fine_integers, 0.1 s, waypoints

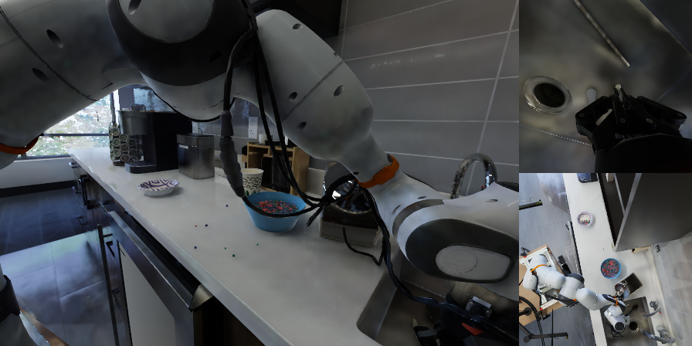R 390 -610 22, 9 4 -99, -27 96 1, 10. Camera -8 -443 433, 86 45 -23, 47 -88 3
39014,-60956,2229,-4119,30169,426,1044

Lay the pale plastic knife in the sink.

39273,-61678,1311,-4188,29721,270,2808
